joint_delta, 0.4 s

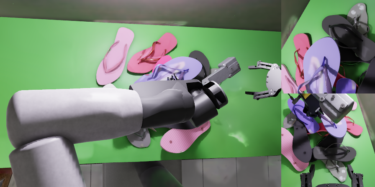R joints 34 73 -36 -105 26 29 70, 380 -221 288, 10 56 -82, 98 -18 0, 70. L joints -83 18 106 -101 -127 51 57, 377 -10 177, 25 -3 -97, -81 -55 -19, 10. Camera 302 203 848, 7 -15 -99, -1 -99 15

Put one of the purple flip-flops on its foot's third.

L492542503493569551430490
